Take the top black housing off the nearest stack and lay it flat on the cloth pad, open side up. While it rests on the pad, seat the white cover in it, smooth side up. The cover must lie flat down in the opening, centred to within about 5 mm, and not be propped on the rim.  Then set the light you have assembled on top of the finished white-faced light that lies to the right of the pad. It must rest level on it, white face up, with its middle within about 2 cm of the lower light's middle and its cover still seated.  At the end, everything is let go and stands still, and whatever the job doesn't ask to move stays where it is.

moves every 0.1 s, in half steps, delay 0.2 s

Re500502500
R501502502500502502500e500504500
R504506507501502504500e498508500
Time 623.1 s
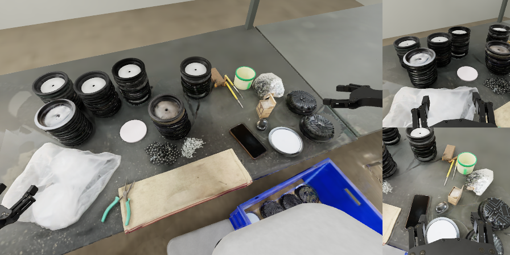C557 R605604347446555564576499565073e655606237 L398611280507526596600497494072e434651183

R506508510500504506500e498514500
R507510512500506508500e498518501
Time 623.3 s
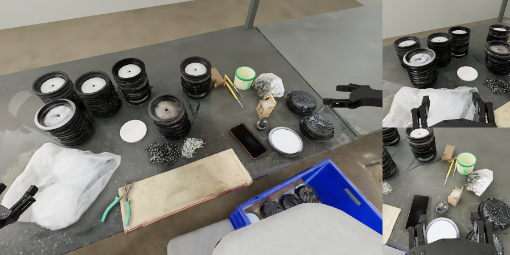C557 R605604347446555564576500565073e655606237 L398611280507526596600497494072e434651183

R507512514499506512500e495524503
R508514518500506515500e495528503
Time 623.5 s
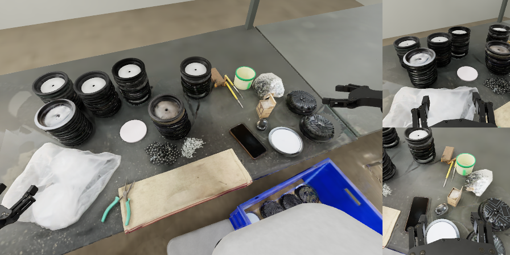C557 R605605349446553565577502563073e655608237 L398611280507526596600497494072e434651183

R507516520500506515500e493532504
R502520523500508516500e492536508
